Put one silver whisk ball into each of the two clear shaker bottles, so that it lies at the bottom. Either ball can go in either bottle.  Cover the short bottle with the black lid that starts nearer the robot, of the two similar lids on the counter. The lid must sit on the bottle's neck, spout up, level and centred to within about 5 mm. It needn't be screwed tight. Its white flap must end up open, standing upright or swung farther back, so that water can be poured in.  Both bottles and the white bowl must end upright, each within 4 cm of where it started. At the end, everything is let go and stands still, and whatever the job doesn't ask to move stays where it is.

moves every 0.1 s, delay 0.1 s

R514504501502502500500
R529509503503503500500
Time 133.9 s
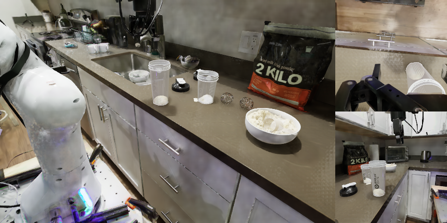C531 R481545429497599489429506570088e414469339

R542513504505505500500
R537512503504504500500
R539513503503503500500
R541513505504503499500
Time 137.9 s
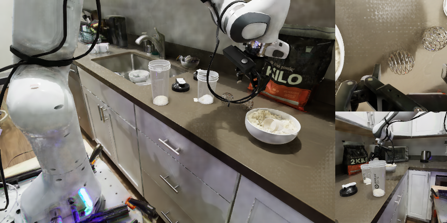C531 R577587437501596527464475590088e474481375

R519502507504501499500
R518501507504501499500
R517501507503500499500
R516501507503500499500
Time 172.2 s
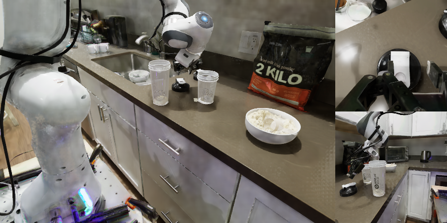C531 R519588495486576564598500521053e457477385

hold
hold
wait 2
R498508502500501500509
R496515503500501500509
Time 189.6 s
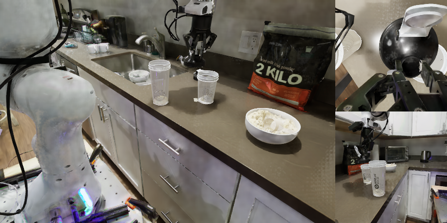C531 R531561463495599512598502521032e450470372

R501501484501505497490
R501501485502504497490
R501501485502504497490
R500500487502503497490
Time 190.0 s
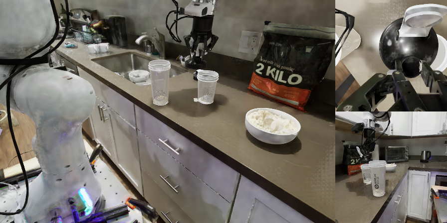C531 R532562460496599512599502515032e449470371

R499499490501502497490
R498498493501501497490
R499498494501500497490
R499498495502500497490
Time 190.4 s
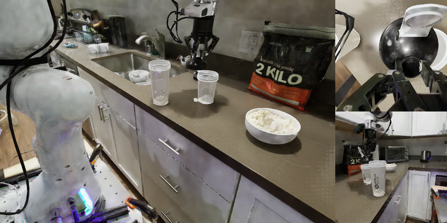C531 R532562459497599512599502513032e449469369

R499499495502499497490
R498499495
R497498497
R498499498
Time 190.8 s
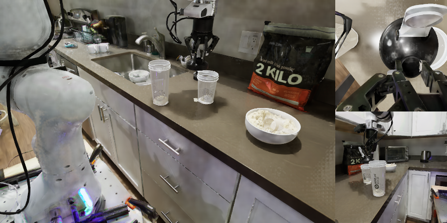C531 R532562457499599514599499514032e448469368

R499499500
hold
R501501501
R502501501
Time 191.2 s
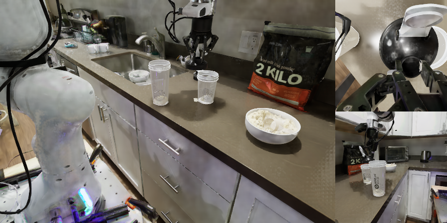C531 R531561457499599514599499514032e447468366

R502501501
R502501501
R502501502
R502501502
R502501502
R514503500
R526506499
R534507499
R536508500
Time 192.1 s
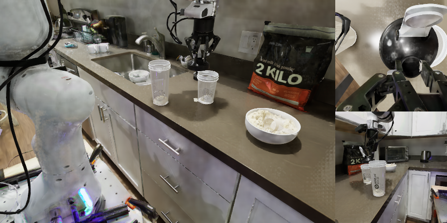C531 R535562456500599513599498513032e449469368

R531507503
R522507506
R515507507
R509508507
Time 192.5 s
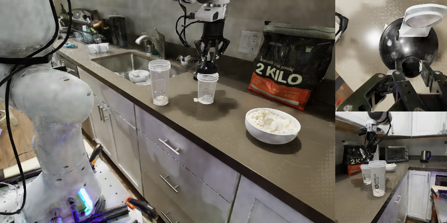C531 R543565455501599512599498513032e452471372

R505508507
R503506506
R502506505
R501508504
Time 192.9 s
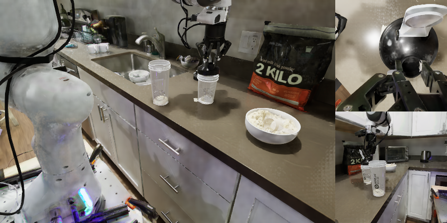C531 R544567456501599512599498514032e453472374

R501509504
R500509504
R500508503
R499507503502500502490
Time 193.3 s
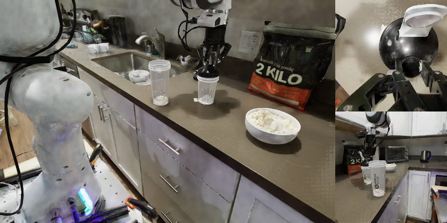C531 R545570456501599512599498514032e454472375

R499505503502500502490
R499503503503500502490
R499501503503500502490
R499500503503500502490
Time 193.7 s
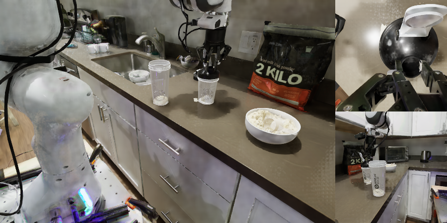C531 R545571456500599511599498513032e454472376

R498500503503500502490
R498500503503499501490
R499500502
hold
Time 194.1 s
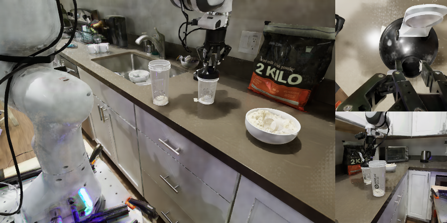C531 R545571456499599513599499514032e454473376

R498500501
R498500501
R498500501
hold
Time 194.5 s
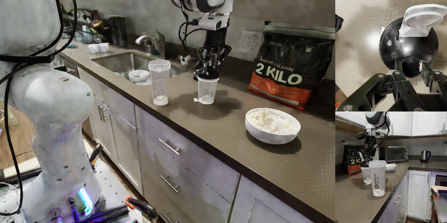C531 R545571456499599514599499514032e454472376

hold
hold
hold
hold
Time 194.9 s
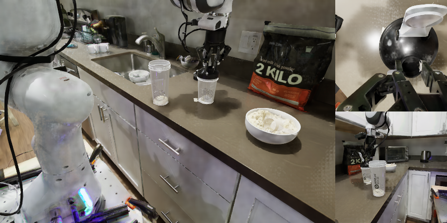C531 R544571457499599514599499514032e454472376

R500499500500501500528
R500499500500501500528
R499499500500501500528
R499499500500501501519
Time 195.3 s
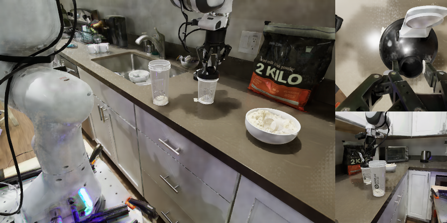C531 R545571457499599514599499514046e454472376

R499491499500501501510
R499482499
R495474495
R491469490
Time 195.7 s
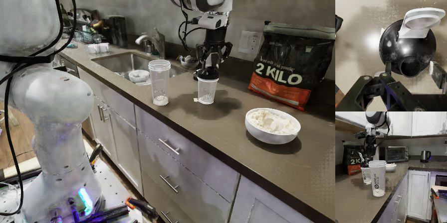C531 R545569457500599515599498514060e454472375

R483468479
R478470472497501501500
R475475467496501500500
R478484471496500500500
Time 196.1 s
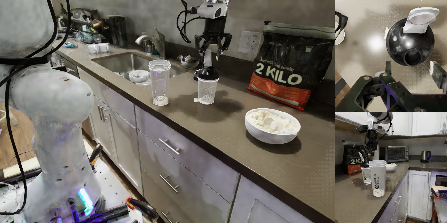C531 R541559453499599517599499514060e450469368

R479487473496500500500
R482490476496501500500
R484492478496501500500
R485492480496501500500
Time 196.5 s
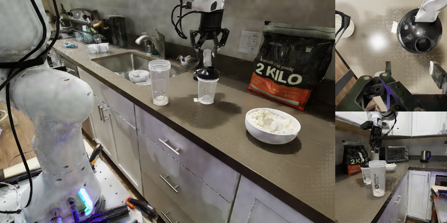C531 R536555448499599517599499514060e446467361

R487493481496501500500
R489494483496501500500
R490494484496501500500
R491495485496501500500
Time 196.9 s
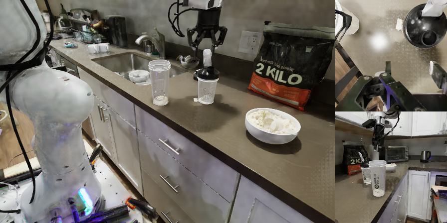C531 R534554445498598517599499515060e444467358

R492495485495501500500
R493495486495501499500
R495497488495501499500
R496498490496501499500
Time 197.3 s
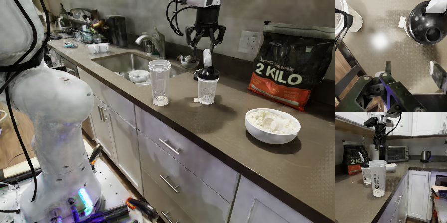C531 R532552443498598517599499515060e443466355

R497499491496501500500
R498499492496501500500
R499499492496501500500
R499499493496501499500
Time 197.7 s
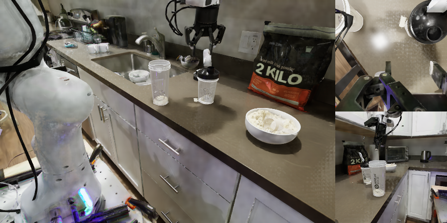C531 R532552443498598517599499515060e442466354

R499499494496501499500
R500499496497501499500
R500499497
R501500498
